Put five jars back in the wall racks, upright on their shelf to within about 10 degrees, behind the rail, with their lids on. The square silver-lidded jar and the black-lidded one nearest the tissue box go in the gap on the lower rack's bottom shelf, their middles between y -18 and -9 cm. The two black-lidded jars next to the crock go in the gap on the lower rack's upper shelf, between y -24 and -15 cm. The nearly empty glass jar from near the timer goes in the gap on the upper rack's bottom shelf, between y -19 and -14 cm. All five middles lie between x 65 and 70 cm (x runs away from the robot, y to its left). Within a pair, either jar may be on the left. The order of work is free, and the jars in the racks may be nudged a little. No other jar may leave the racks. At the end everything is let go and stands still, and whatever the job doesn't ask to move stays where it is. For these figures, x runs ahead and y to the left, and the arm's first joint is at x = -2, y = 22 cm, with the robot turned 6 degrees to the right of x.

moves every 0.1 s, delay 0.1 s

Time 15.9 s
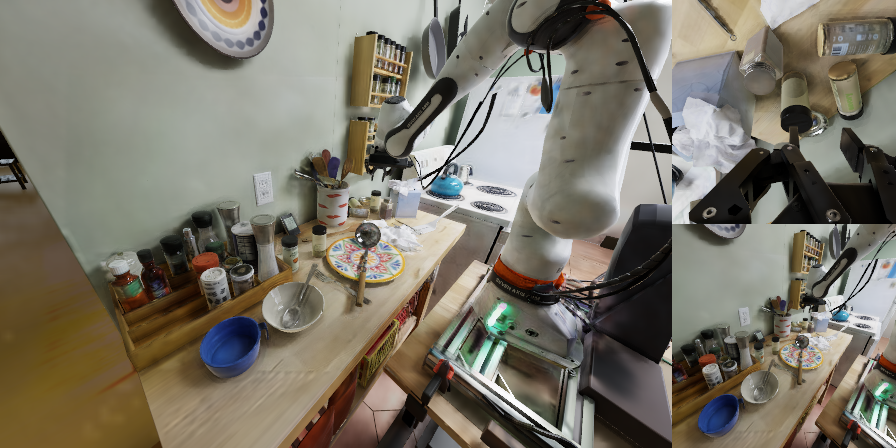C527 R550569497505589546401498515047e599458380

R519506488500540497506
R518509492500539496500
R517512496500536496500
R516514498500532497500
R516515498499523498500
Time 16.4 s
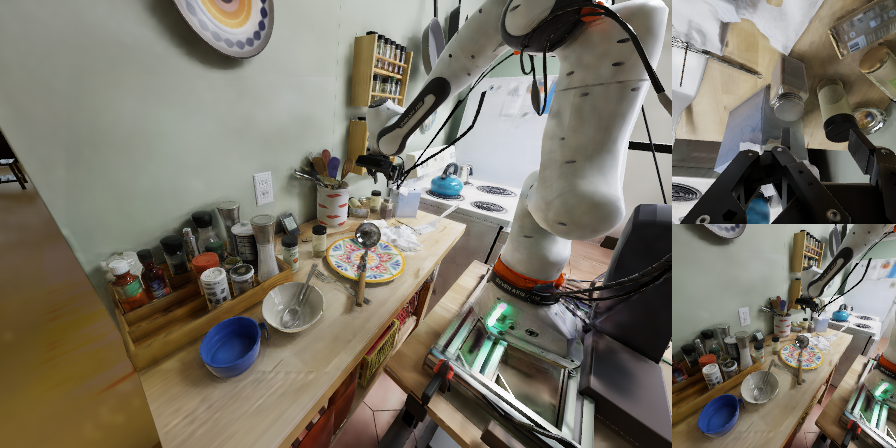C527 R556573492526589537420498560056e596459380

R517515497499515498500
R514510497499509498500
R512504497498506498500
R509500497498504498500
R508498497498502498500
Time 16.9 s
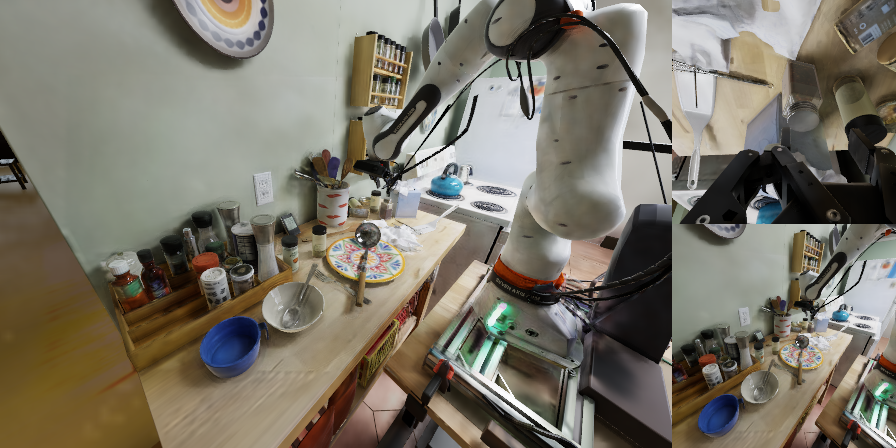C527 R558578492531589533430498572056e591461382

R507498497498502498500
R507498497498502498500
R506498498
R504498499
R502498499
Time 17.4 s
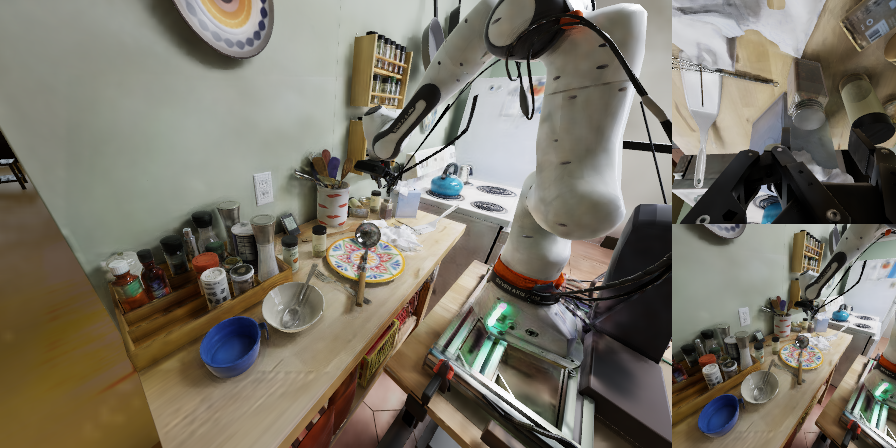C527 R560577492533589532432499573056e591461383

hold
R499499498
R499500498
hold
hold
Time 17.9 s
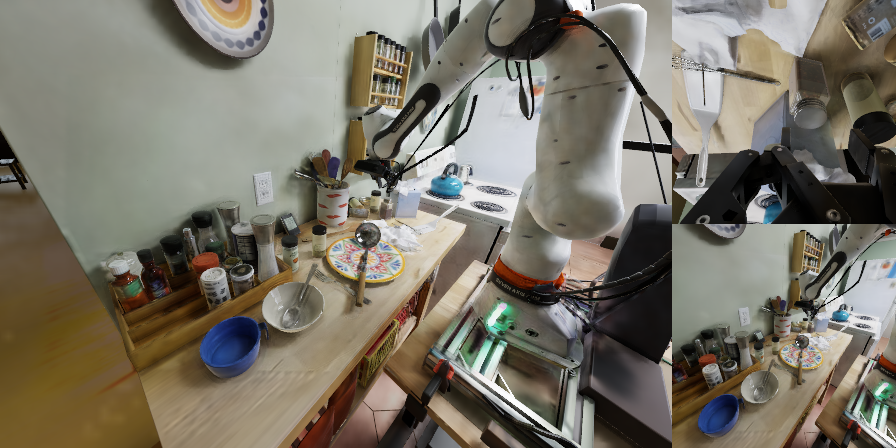C527 R560577492534589531432500573056e591461383

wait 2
R502508504
R505517508
R508526511
R509534514
R507536516
R506536516
